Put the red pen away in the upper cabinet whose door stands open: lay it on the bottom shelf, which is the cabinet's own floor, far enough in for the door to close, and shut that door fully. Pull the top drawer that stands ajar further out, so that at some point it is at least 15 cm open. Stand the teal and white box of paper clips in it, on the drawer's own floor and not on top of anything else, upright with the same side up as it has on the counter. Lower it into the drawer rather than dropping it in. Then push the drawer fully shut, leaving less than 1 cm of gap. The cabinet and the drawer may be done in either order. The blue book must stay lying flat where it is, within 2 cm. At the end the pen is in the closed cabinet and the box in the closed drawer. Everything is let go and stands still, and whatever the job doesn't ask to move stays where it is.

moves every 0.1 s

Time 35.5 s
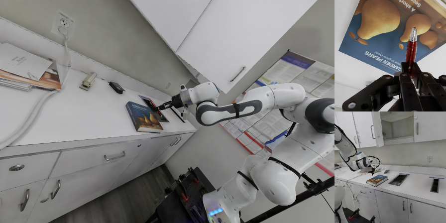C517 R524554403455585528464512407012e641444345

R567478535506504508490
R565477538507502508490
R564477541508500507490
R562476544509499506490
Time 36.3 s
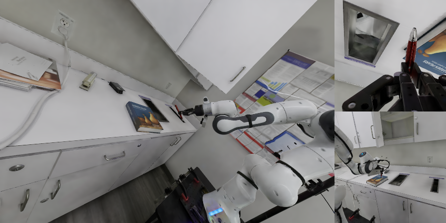C517 R565545429448575541458519411012e669442343

R547471554512492500490
R543468558513490498490
R541466561514488496490
R537461566515486494490
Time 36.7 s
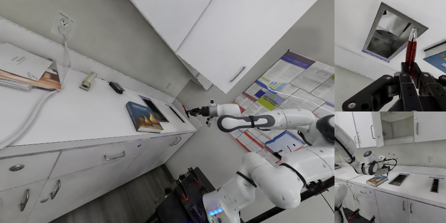C517 R580538444444570545465529411012e684446347

R533456570516485493490
R528450573517484491490
R524445575518482490490
R517439574519481490490e534528532
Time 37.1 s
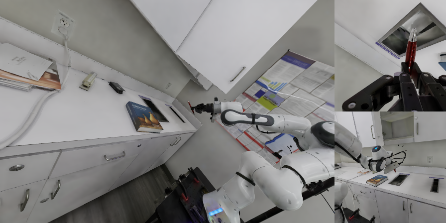C517 R589528462442567546480543412012e698452353

R512433573519480490490
R505428569520480491490
R500423566520479491490
R494419561520480492490
